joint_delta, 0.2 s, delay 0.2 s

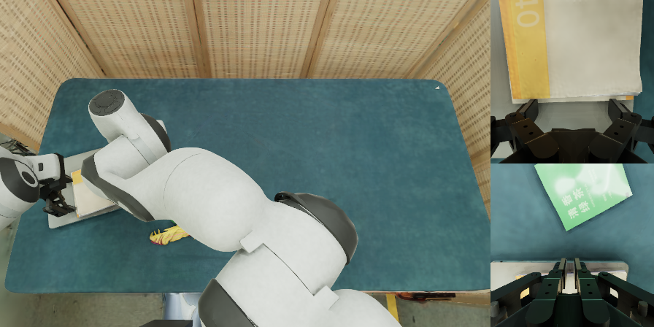R joints 42 52 5 -77 0 130 71, 519 289 51, -2 7 -100, -95 -32 0, 10. L joints 36 22 -4 -133 -10 153 68, 435 509 29, 3 -11 -99, -94 -33 1, 85. Camera 211 0 851, 37 0 -93, 1 -100 1

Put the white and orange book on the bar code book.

R479494514486512515481500 L510505508520508490512500
